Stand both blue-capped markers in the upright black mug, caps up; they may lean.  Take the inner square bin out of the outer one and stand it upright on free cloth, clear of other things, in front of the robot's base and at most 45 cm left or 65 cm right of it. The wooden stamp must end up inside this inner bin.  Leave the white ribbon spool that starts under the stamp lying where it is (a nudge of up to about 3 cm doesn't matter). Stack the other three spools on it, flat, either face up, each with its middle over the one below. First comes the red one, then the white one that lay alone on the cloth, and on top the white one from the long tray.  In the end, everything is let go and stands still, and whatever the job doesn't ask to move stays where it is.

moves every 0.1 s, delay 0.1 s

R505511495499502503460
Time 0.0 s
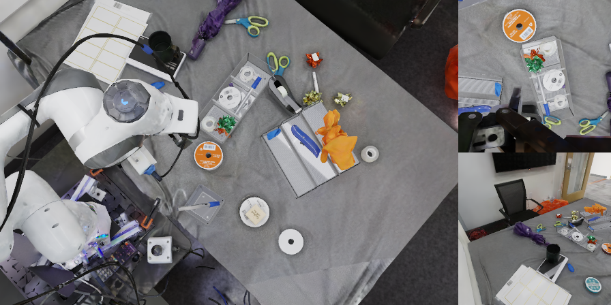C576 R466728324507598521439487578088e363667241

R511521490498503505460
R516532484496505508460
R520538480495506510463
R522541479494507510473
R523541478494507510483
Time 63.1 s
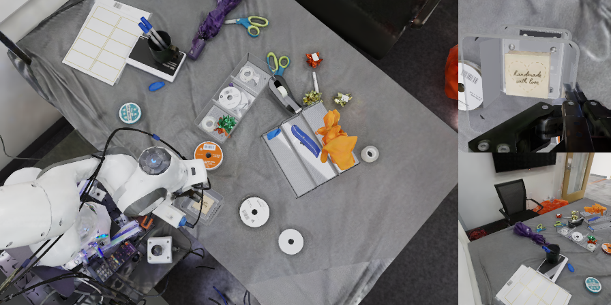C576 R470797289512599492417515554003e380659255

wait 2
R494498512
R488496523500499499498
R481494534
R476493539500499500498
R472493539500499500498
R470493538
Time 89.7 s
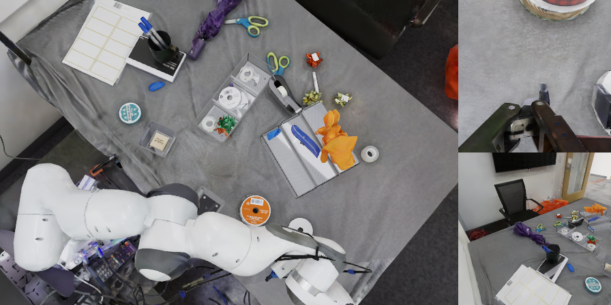C576 R545831253469581549579493561045e466722259

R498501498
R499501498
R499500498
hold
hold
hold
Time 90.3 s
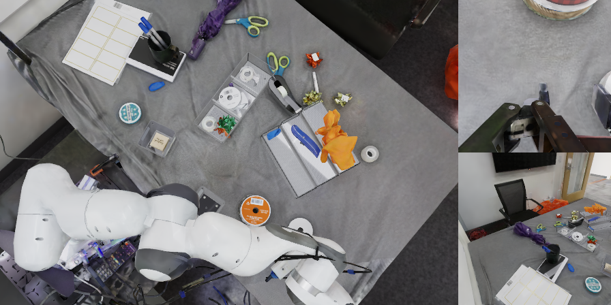C576 R545831253468582548579494562045e466722259

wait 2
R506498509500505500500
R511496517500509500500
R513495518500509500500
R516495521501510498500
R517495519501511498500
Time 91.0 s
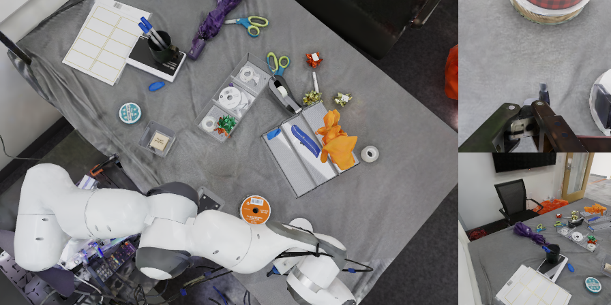C576 R546831256469582548581497558045e467722260

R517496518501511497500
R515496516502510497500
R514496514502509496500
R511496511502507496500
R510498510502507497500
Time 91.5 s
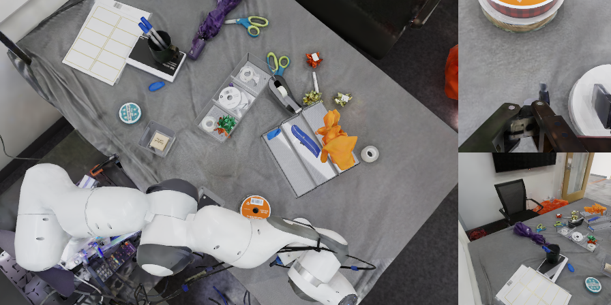C576 R549831260472582550586498551045e467722262

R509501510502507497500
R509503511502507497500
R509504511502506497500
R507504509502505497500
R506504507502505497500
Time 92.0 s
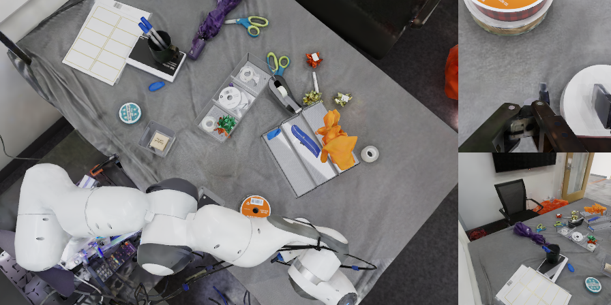C576 R551831262474582551588498548045e467722262

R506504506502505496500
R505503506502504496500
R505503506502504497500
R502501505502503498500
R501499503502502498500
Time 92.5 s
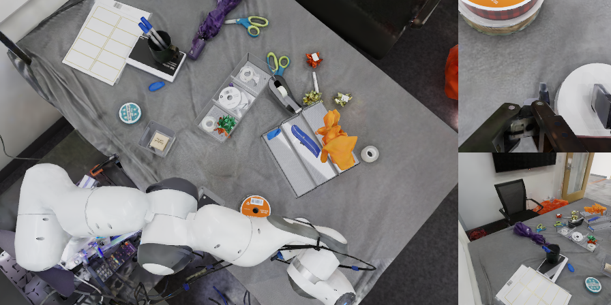C576 R552832263477582552589496545045e467722262

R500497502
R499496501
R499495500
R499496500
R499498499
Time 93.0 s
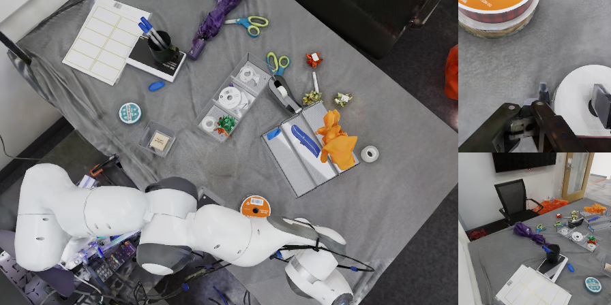C576 R552832264479582554590495543045e467721263

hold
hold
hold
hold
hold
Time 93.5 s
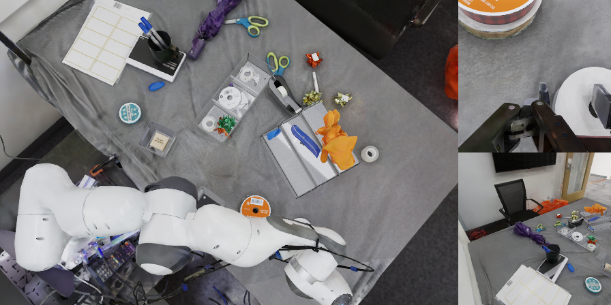C576 R552831264479581554590494544045e466720263

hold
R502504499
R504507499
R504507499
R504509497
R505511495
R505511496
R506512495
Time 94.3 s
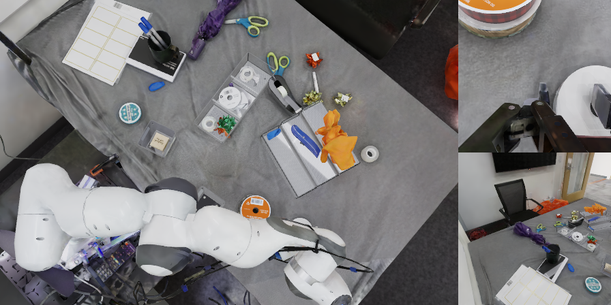C576 R552832263479581554590494544045e466720262

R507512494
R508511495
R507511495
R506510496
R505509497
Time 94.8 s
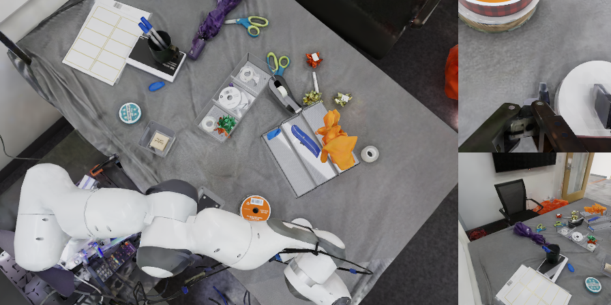C576 R552833262479581555590494543045e467722261

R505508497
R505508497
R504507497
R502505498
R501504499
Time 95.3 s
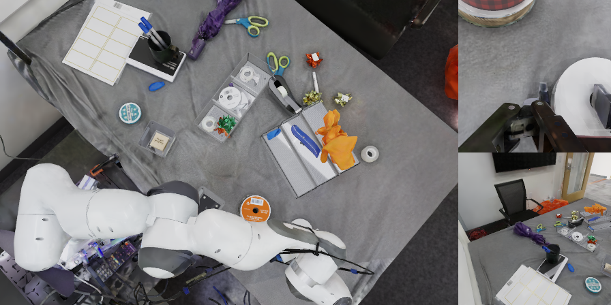C576 R553834262479581555590493544045e467723261

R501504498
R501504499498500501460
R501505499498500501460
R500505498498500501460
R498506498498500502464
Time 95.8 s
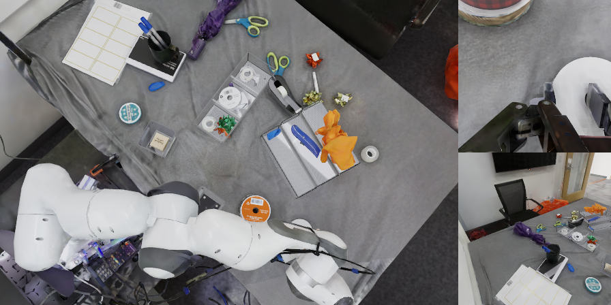C576 R554834262480581555589493544036e467724261

R498506498498500502465
R498506498498500502465
R496494498
R494482499
R496473498
R498465498
R497466500
